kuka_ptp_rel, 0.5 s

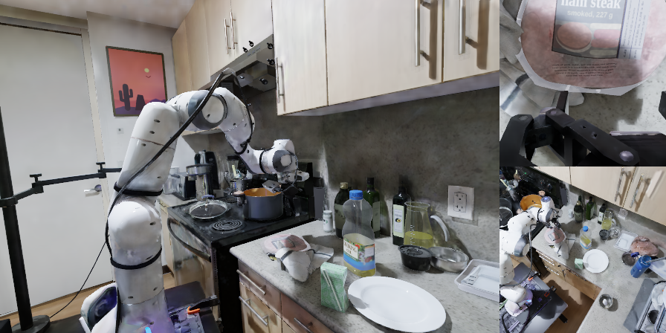R joints 8 20 12 -110 -9 133 35, 611 197 121, 7 -2 -100, 21 98 0, 88. Camera 30 -665 465, 41 91 -10, 91 -42 -7

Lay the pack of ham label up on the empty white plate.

PTP_REL {A1 1.95, A2 6.95, A3 -2.66, A4 2.20, A5 -8.27, A6 11.10, A7 4.06}
